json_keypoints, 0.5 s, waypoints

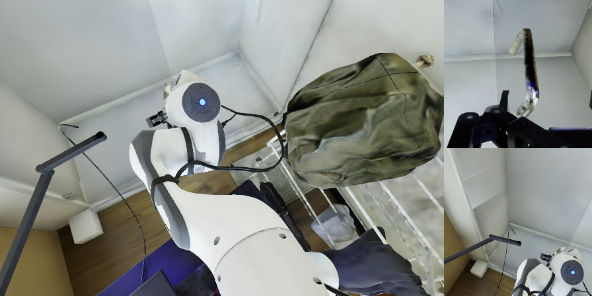R 542 -43 354, 55 2 -83, 12 99 11, 89. Camera 154 63 1000, 29 -23 -93, -62 -78 0
{"arm": {"points": [475.9, -45.1, 454.1, 535.3, -96.1, 348.2, 548.9, 11.0, 359.9]}}

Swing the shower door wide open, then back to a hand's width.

{"arm": {"points": [461.4, -46.2, 452.5, 520.6, -97.7, 346.6, 535.1, 9.3, 358.4]}}
